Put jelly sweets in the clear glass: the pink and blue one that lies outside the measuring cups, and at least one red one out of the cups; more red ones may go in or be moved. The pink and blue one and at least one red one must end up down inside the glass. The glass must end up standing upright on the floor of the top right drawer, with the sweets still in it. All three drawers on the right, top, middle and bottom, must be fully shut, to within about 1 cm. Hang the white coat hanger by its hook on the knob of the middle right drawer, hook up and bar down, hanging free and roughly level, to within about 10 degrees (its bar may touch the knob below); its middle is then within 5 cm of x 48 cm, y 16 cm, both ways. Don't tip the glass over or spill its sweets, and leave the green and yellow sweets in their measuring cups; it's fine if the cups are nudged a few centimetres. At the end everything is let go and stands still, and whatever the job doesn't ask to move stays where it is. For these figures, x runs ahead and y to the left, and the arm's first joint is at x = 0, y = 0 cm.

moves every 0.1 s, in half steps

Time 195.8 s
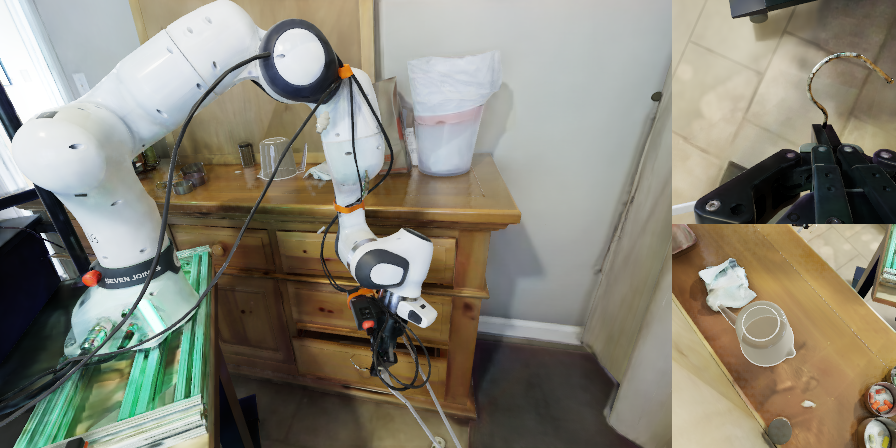C526 R505668381469593480482515597003e479501393

R510594481516488498498
R510578483512492497498
R508582479512492497498
R503584477512492497498
R499592476514492498498
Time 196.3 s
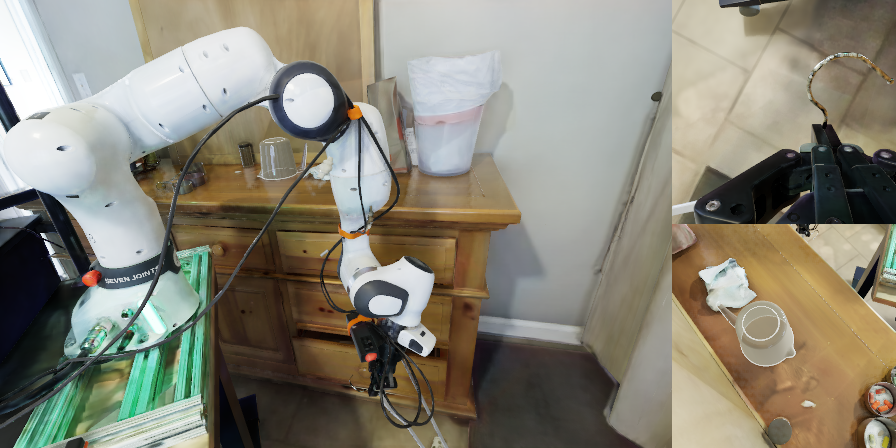C526 R502682378467593485477507597003e482513387

R501578478510494497498
R501582474510494497498
R501586472512494497498
R497594472512494497498
R501578476509494495498e494576468
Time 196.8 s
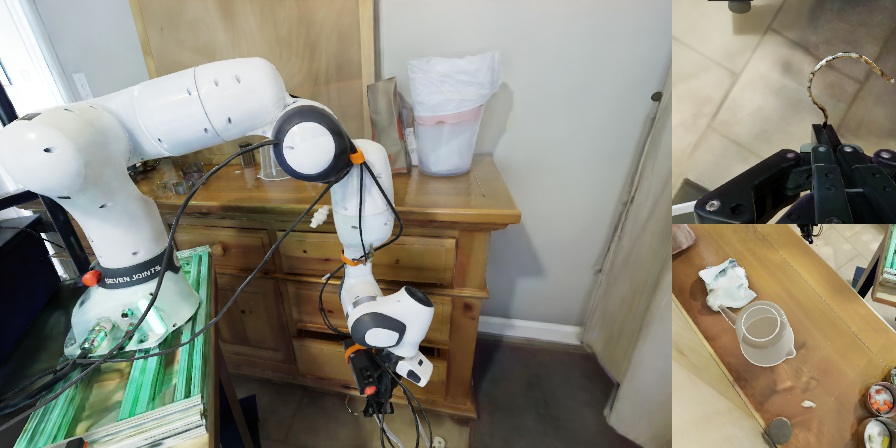C526 R499696374464593491474500597003e483526380

R501584478509494495498
R500590486512494497498
R511572511509496495498
R518554528505498495498
R525532541
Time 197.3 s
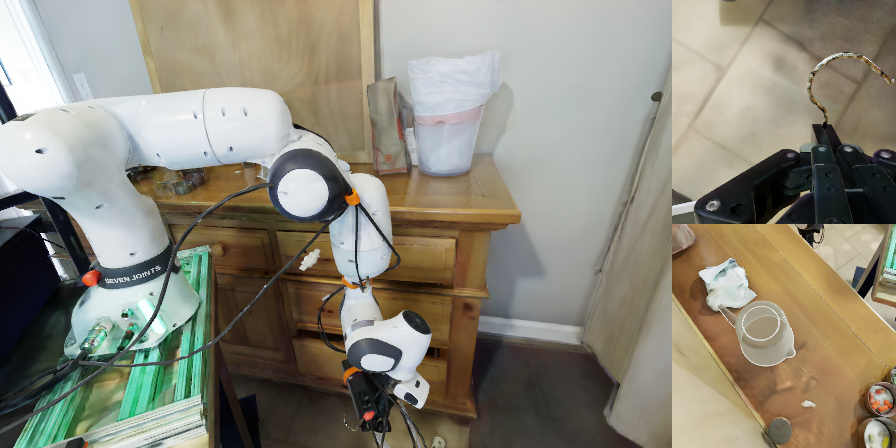C526 R497708375464593496472494596003e481538376

R528518549
R526508547
R523504541
R518504534
R516504534
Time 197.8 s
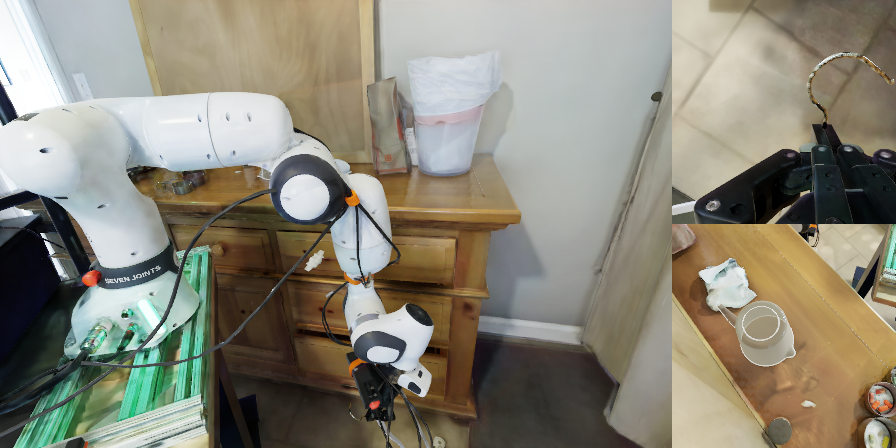C526 R500709382465593496470493595003e480540379

R514506535
R514506535
R512506531
R512504531
R512504531
